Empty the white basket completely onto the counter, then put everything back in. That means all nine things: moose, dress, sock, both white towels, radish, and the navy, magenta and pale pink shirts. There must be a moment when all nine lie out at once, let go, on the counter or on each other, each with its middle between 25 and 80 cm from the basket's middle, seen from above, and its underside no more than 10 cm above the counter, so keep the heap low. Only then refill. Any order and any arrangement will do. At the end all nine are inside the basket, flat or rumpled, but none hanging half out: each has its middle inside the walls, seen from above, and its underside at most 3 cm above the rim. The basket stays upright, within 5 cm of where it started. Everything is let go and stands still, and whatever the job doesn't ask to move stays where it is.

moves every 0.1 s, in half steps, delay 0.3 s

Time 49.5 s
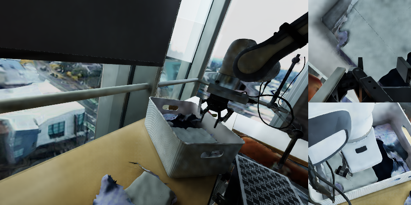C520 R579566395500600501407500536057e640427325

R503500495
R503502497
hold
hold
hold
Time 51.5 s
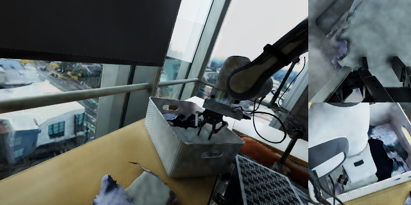C520 R580580394500600501406500534039e633433331

R498528508499498498485
R500528508499500498491
R500526508499500498491
R500526506499500498491
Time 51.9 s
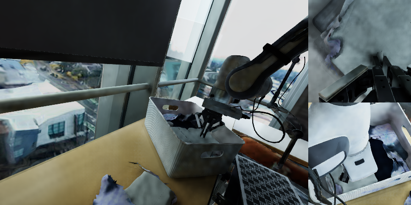C520 R579580394499600501406499533009e633433331

R500526506
R500526506
R499498504
R500470502
R498418500
R495368495
R494320492
R495292486
R496284483
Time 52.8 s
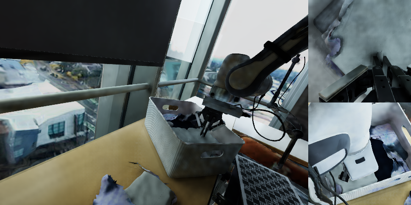C520 R578577394499600500406499533009e635431329

R499286479
R497294479503504497491
R495300480503504495491
R482310467503504495491
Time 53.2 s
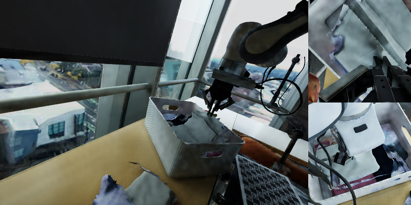C520 R576549393498600499405498532009e647424319

R468316455503504495491
R445344424503500495491
R426370401503494495491
R407416378503484495491
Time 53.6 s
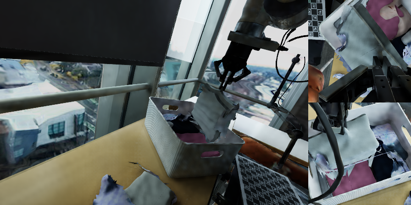C520 R574520389497600499405498531009e658420310

R396452365503474495491
R393486360503470495491
R391506359501468494491
R390526363501468496491
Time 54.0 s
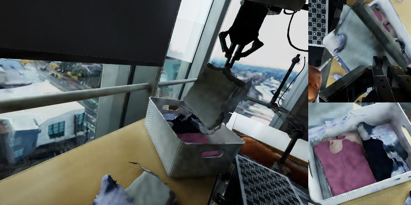C520 R563501373497600499403498523009e662419304

R385540366501466496491
R381558372500466498491
R381572375500466500491
R382584380500464500491
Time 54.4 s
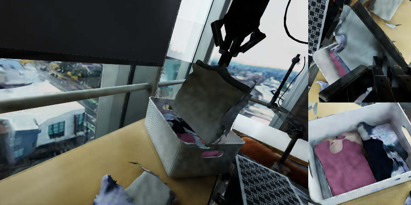C520 R548502349499600500400499503009e658420303

R382592384500464500491
R382596386502470500491
R382598388502478500491
R383602391504488501491
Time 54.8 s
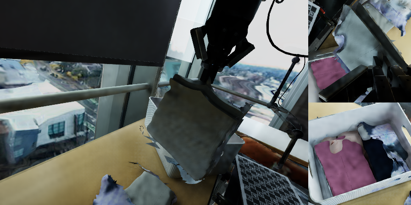C520 R534514328500600499401500484009e648421304

R383606391
R406622423
R429636454504504499491
R475642518504506499491
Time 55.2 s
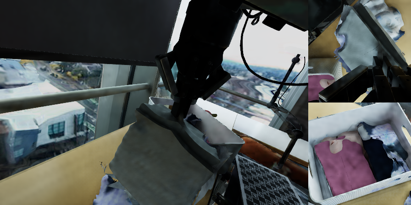C520 R520529309500600498404499471009e634426306

R510642568504506501491
R539630607506506501491
R564622625506504501491
R570612616
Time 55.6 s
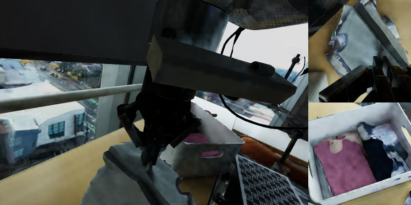C520 R513549301501600498404500471009e622433307

R565604603506498501491
R545600567505496503491
R527598540505496503491
R511586515
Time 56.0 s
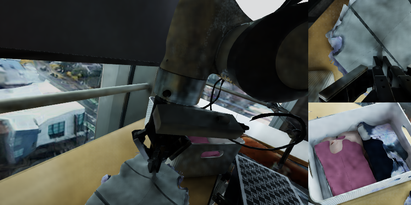C520 R521568319501600498403500474009e618436313

R499576504
R493550502504498501540
R493528504504498501540
R490512508506498500540
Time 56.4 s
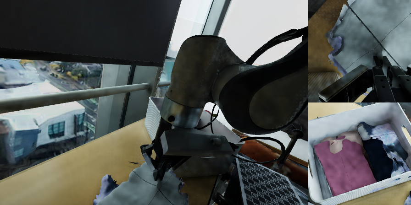C520 R527582325500600498404499474009e615439316

R488502507506498501537
R487502509506498501528
R490502508506498500518
R492502506504500499509
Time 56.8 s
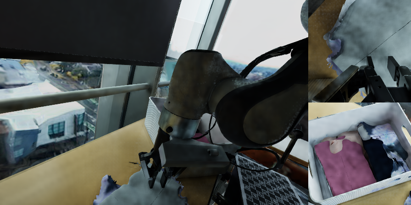C520 R527586324500600498404499473034e612442317

R493504502
R496504499
R498504500
hold
